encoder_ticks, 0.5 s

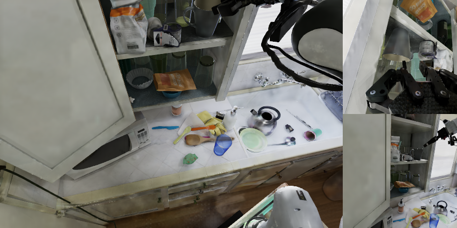R joints 55 -45 -41 -107 -34 129 -6, 561 -79 796, 80 13 -58, -27 95 -16, 37. Camera 171 317 1046, 49 -30 -82, -52 -86 0
2670,1539,1581,825,1663,3515,1981,37

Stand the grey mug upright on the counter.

2709,1609,1527,864,1679,3556,1985,36
